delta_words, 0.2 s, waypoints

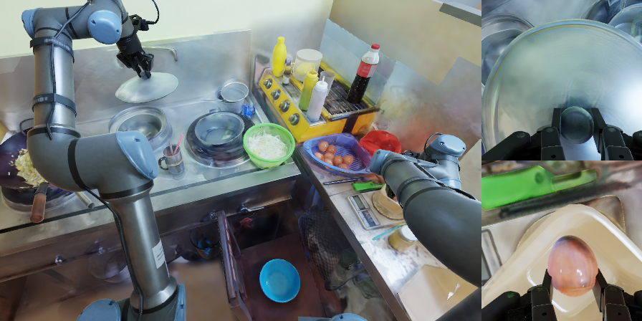R 603 791 516, 0 100 7, 100 0 -5, 39. L -368 467 863, 6 97 24, 98 0 -22, 30. Camera 859, 0 74 67, 100 0 0

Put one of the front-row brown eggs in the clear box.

R tipaway 0 open 8 L right 0 tipaway 0 close 30
